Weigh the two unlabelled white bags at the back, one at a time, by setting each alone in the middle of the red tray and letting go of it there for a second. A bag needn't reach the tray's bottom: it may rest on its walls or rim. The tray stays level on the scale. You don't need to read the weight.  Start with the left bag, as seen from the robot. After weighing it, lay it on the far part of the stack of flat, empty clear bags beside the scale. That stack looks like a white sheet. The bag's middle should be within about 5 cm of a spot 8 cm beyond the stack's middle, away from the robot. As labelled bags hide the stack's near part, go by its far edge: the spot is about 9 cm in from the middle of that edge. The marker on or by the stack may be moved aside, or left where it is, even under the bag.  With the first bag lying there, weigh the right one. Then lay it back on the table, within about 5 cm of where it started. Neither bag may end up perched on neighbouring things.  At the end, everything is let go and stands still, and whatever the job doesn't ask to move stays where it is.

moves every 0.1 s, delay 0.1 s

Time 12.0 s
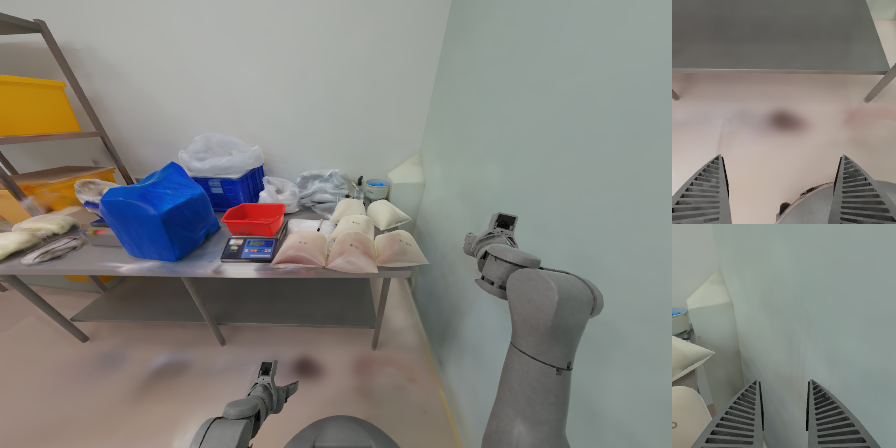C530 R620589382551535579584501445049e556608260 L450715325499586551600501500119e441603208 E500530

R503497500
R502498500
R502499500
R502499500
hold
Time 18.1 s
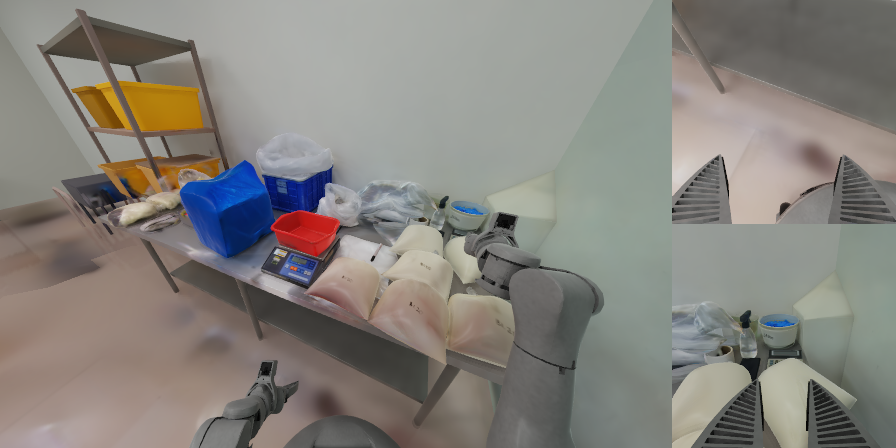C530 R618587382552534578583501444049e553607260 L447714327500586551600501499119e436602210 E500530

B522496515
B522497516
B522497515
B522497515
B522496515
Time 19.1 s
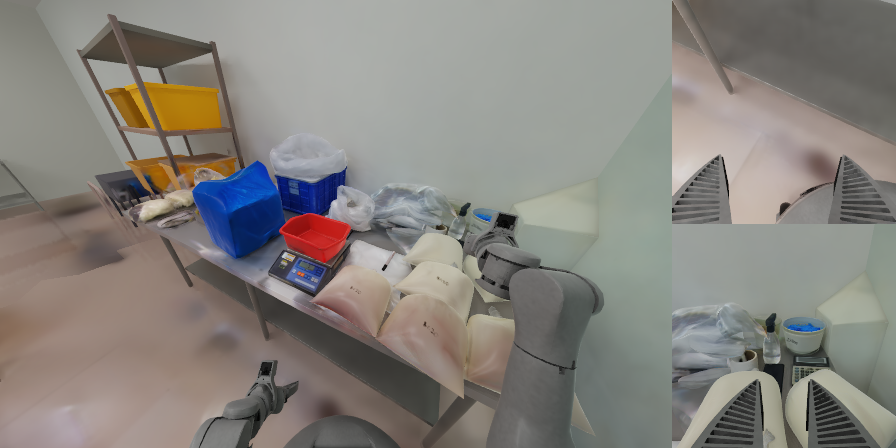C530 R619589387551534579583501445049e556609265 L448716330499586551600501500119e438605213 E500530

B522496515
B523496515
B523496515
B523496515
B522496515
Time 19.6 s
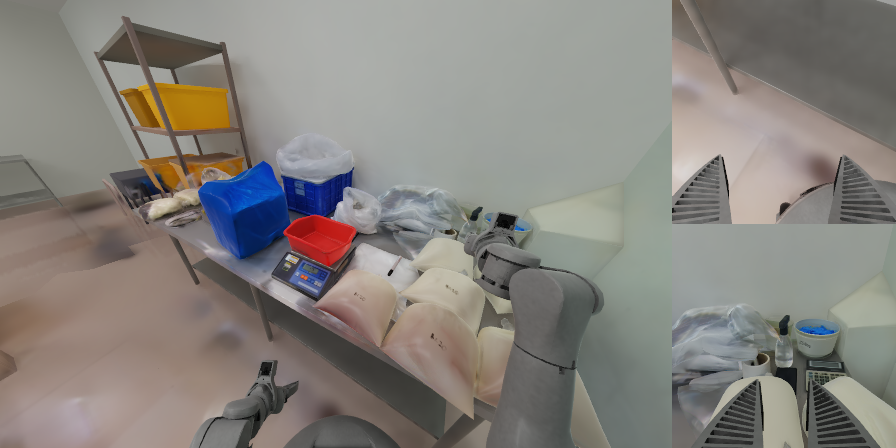C531 R621590386551534579583501445049e558610264 L450716329499586551600501500119e441605212 E500530

B522496515
B522496515
B522496515
B522496515
B522496515
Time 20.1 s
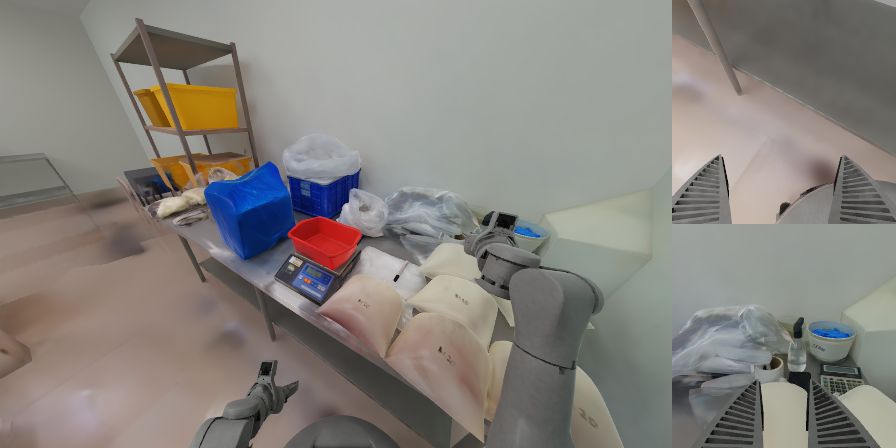C530 R622590381552534578583501444049e558609259 L451716326499586551600501500119e440605208 E500530

B522496515
B523496515
B523496515
B523496515
B523496515
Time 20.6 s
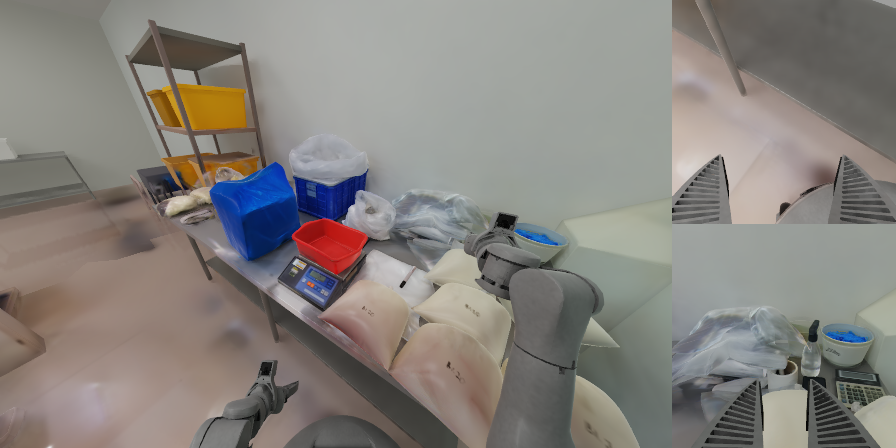C530 R618586380552534578583501444049e554606258 L447712325499586551600501500119e437601208 E500530

B522496515
B522496515
B522496515
B522496515
B522496515
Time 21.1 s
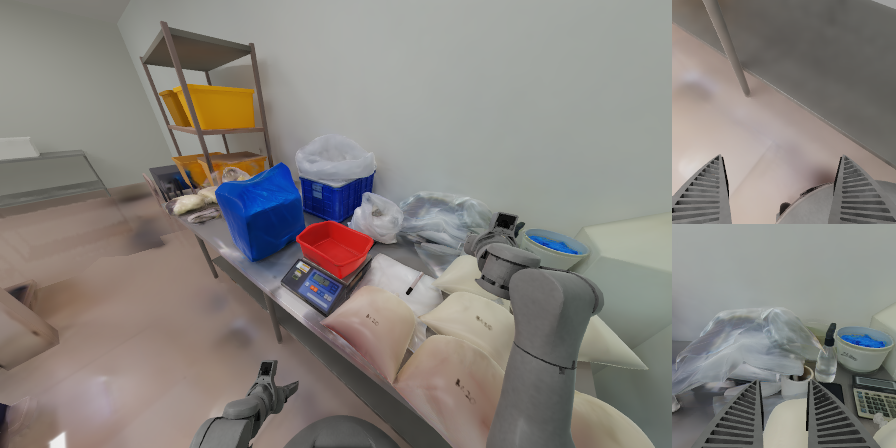C530 R620588380552534578583501444049e556607259 L449714325499586551600501499119e438603208 E500530

B522496515
B522496515
B523496515
B523496515
B518497511
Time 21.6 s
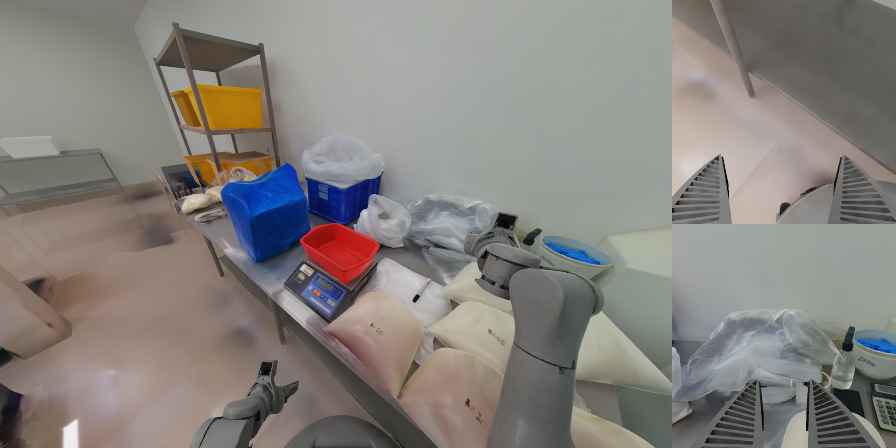C531 R619584379552534578583501445049e556604256 L449711324499586551600501500119e438599206 E500530

B513498506
B508499503
B505500501
hold
hold
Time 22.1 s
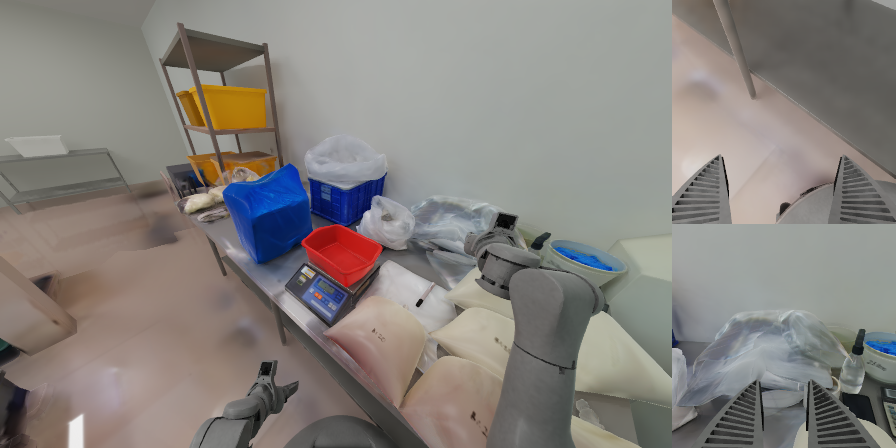C531 R626591379553534578583501444049e561610258 L455717325500586551600501499119e443606208 E500530

hold
R506501500499501500500
R511503501499502501500
R514504501498503501500
R513505501498503501500
R514504501498503501500
R515505500498503501500
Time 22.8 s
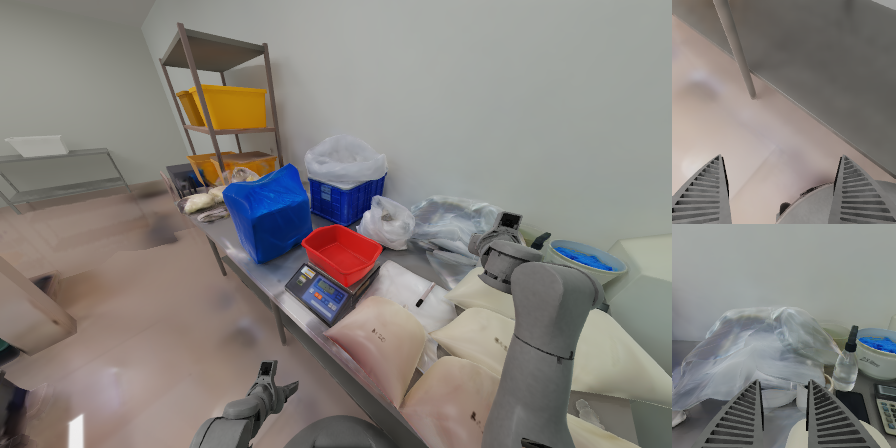C531 R632593379555537575580501440049e562609262 L455717325500586551600501499119e443606208 E500530

R515504500499503501500
R512503500
R512502501499502501500
R514502501499502501500
R513503502498502501500
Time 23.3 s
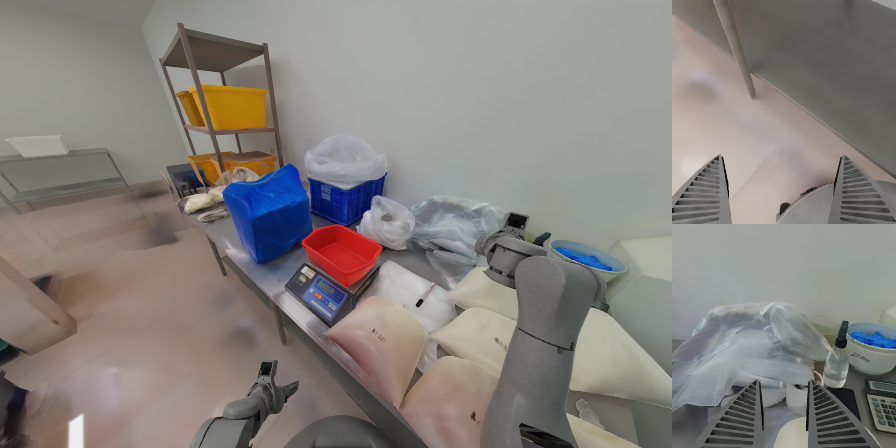C531 R639595379558539571577501437049e564608265 L455717325500586551600501499119e443606208 E500530

R513504501498502501500
R515503501498503501500
R514504501498503501500
R514504501498503501500
R511503501
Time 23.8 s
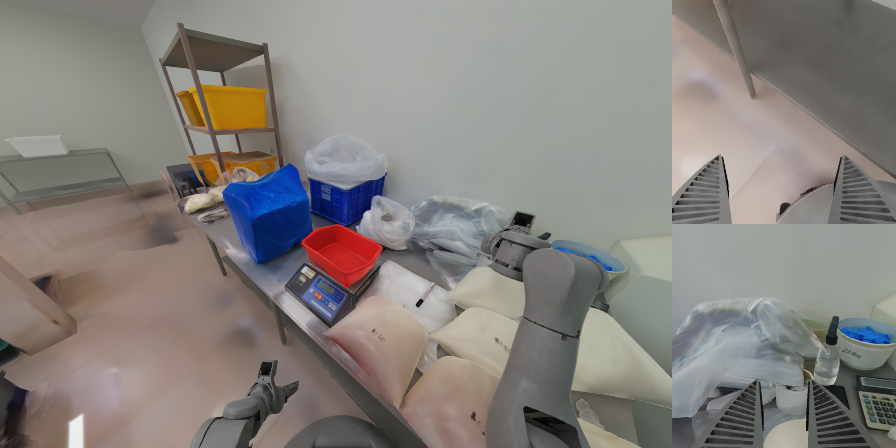C531 R646597380560543567574501433049e567607269 L455717325500586551600501499119e443606208 E500530

R510503501499501501500
R512503501499502501500
R513504502499502501500
R514504501498502501500
R515502501499503501500
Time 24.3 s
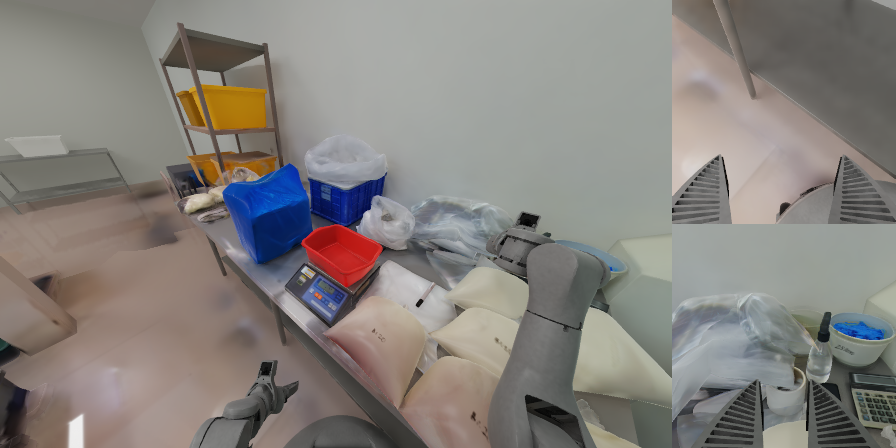C531 R652600380562545564572501430049e570606272 L455717325500586551600501499119e443606208 E500530

R514502501499503501500
R515502501499503501500
R513501501
R511504500498501501500
R511507500497501502500e511496507
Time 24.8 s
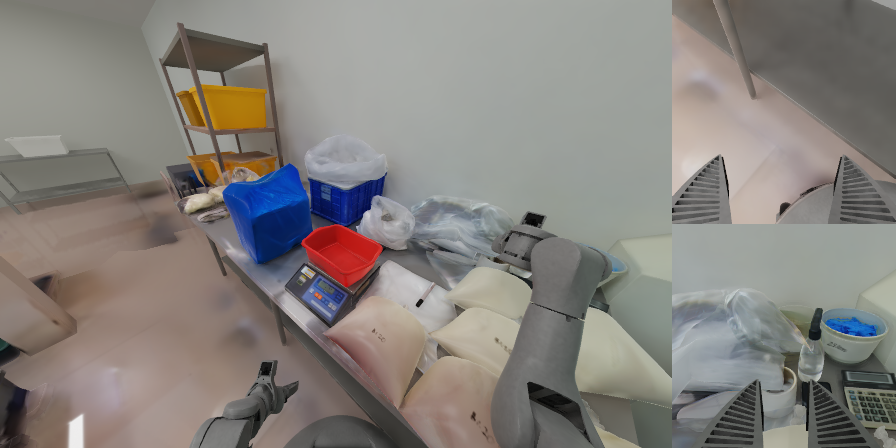C531 R658602380563548561569500428049e573604276 L455717325500586551600501499119e443606208 E500530

R510509501497500503500
R511510501497500503500
R511510500497500503500
R510509500497500502500
R510508499497500502500
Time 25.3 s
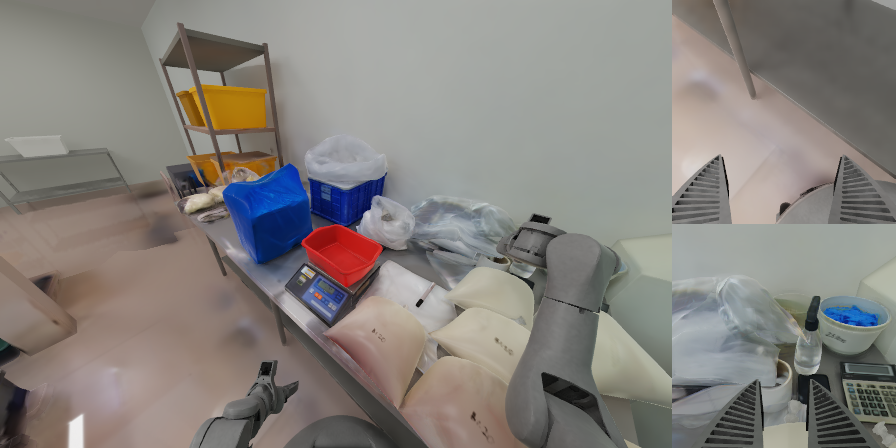C531 R663607381561554558569501428049e580602278 L455717325500586551600501499119e443606208 E500530

R506505500
R506504500498500501500
R505505501498500502500
R506505500498500502500
R506505500
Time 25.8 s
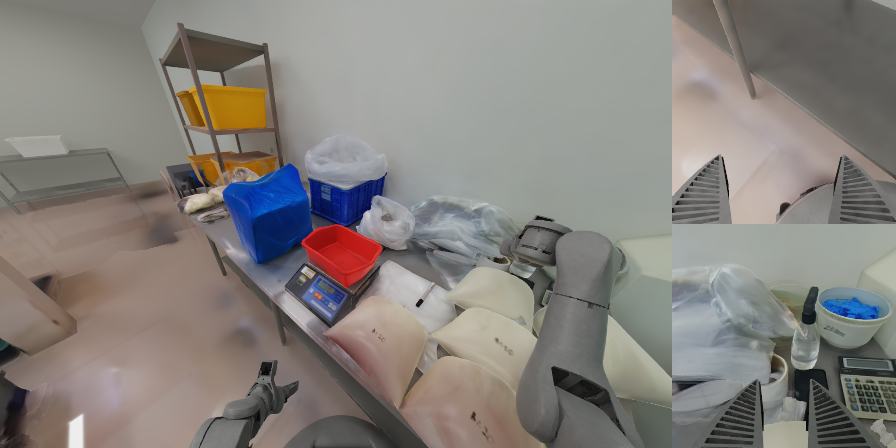C531 R666610381559558556569501428050e584601279 L455717325500586551600501499119e443606208 E500530

R505505500498500501500
R504505500
R504503500498500501500
R504503501
R504502500499500501500
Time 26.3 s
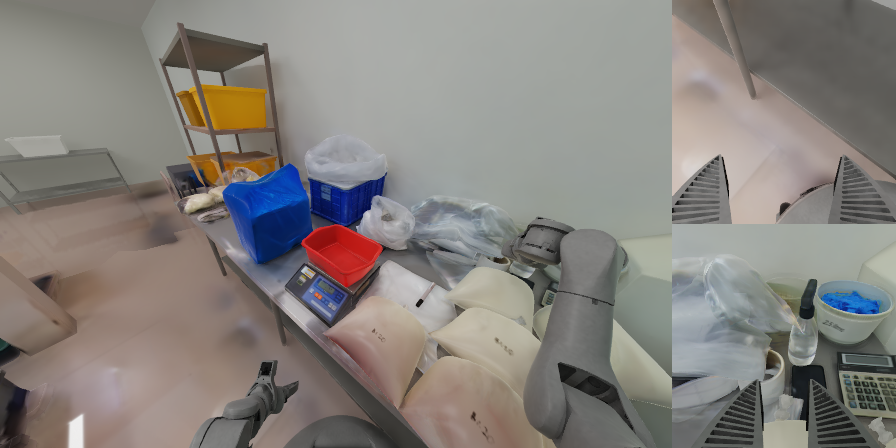C531 R669613381558561554569500427050e587600279 L455717325500586551600501499119e443606208 E500530

R502501501
R502501501499499501500
R501502501
R503501500
R502501500499500501500
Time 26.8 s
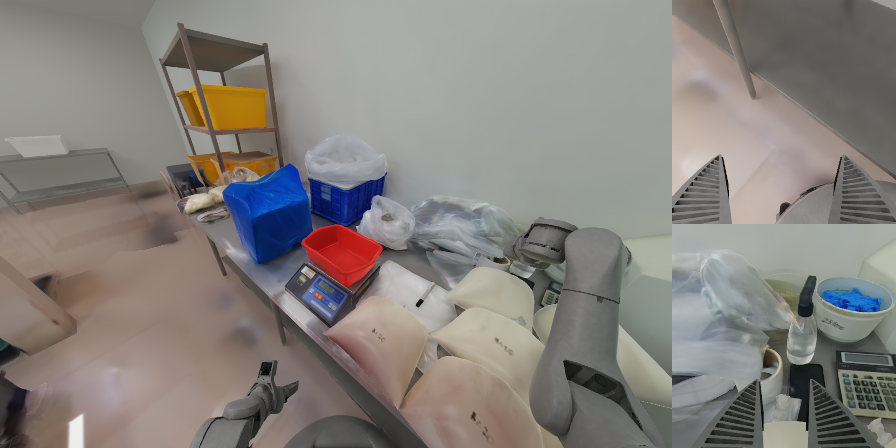C531 R670614381557562554569500428050e589599280 L455717325500586551600501499119e443606208 E500530

R501502501
R501501501
R501501500
R501501500499499501500
R501501501
